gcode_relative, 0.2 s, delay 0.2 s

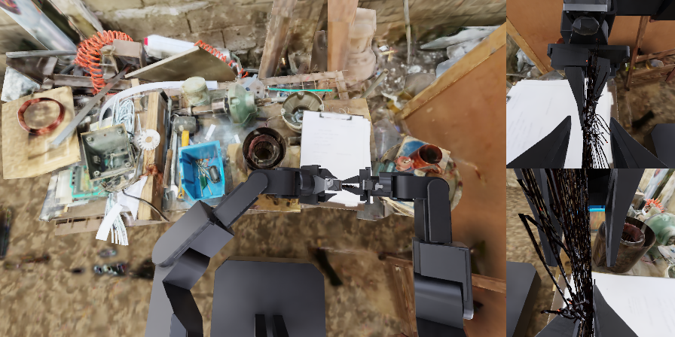R 509 -143 214, 8 89 -44, 98 -1 17, 7. L 497 -118 251, 8 -88 -47, -98 1 -18, 40. Camera 374 99 885, 25 1 -97, 4 -100 0

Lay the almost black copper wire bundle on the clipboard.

T1 G91 G1 X-0.8 Y-0.1 Z-1.2 A0.0 B0.0 C0.0 S0.0
T2 G91 G1 X-0.1 Y-0.4 Z0.4 A-0.4 B0.0 C-0.1 S0.0
